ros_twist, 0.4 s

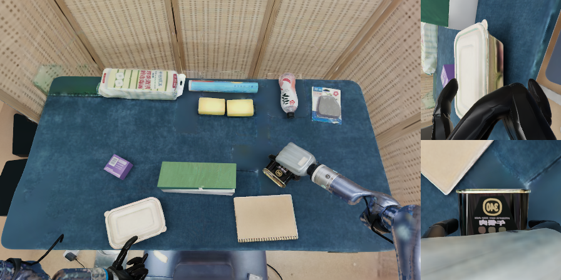R 437 -280 75, -14 6 -99, 67 74 -5, 92, tips -12 79 135, -18 156 142, -26 78 90, -36 77 70, -51 84 61. L 168 197 62, 83 -6 -56, -56 -20 -81, 90, tips 27 72 133, 40 149 140, 37 73 85, 46 78 65, 62 74 56. Camera 230 -13 859, 36 0 -93, 3 -100 1

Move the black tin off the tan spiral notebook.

right_twist: {linear: {x: 0.077, y: -0.038, z: -0.032}, angular: {x: 0.01, y: 0.00, z: -0.58}}
right_gripper: {position: 0.046}
right_thumb: {thumb_x: 0.000, thumb_y: 0.000, thumb_z: 0.000}
right_index: {index_x: 0.000, index_y: 0.000, index_z: 0.000}
right_middle: {middle_x: 0.000, middle_y: 0.000, middle_z: 0.000}
right_ring: {ring_x: 0.000, ring_y: 0.000, ring_z: 0.000}
right_little: {little_x: 0.000, little_y: 0.000, little_z: 0.000}
left_twist: {linear: {x: 0.000, y: 0.000, z: 0.000}, angular: {x: 0.00, y: 0.00, z: 0.00}}
left_gripper: {position: 0.096}
left_thumb: {thumb_x: 0.000, thumb_y: 0.000, thumb_z: 0.000}
left_index: {index_x: 0.000, index_y: 0.000, index_z: 0.000}
left_middle: {middle_x: 0.000, middle_y: 0.000, middle_z: 0.000}
left_ring: {ring_x: 0.000, ring_y: 0.000, ring_z: 0.000}
left_little: {little_x: 0.000, little_y: 0.000, little_z: 0.000}
